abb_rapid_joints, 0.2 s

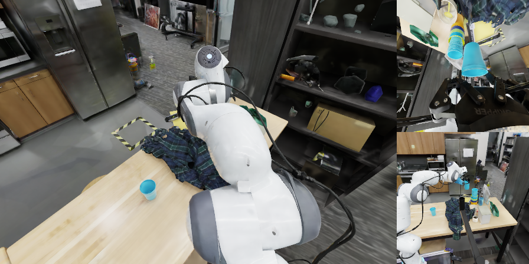R joints -30 16 -18 -88 -3 149 10, 556 -588 433, 40 -58 -71, 81 59 -2, 73. Camera 142 37 904, 40 -56 -73, -80 -59 1
MoveAbsJ [-30.0,16.5,-18.1,-87.7,-3.1,148.9,9.9], vmax, fine, tool0;
g_MoveTo 73.4;

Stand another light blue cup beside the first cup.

MoveAbsJ [-24.7,7.7,-19.7,-101.6,-12.0,154.2,19.3], vmax, fine, tool0;
g_MoveTo 59.7;
